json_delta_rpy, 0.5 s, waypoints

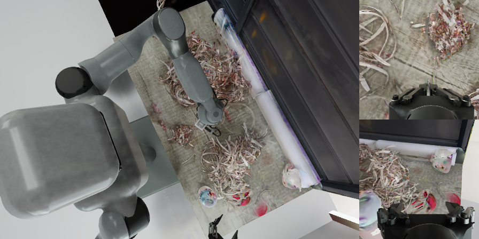R 299 -453 174, 76 31 -57, 37 -93 -1, 89. L 391 10 65, 0 0 -100, -51 86 0, 8. Camera 211 -112 1220, 6 15 -99, 92 -39 0

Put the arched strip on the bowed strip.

{"left": {"position": {"x": 5.3, "y": -1.1, "z": -41.1}, "rotation": {"roll": -0.2, "pitch": -0.1, "yaw": -0.6}, "grip": 0.00}}
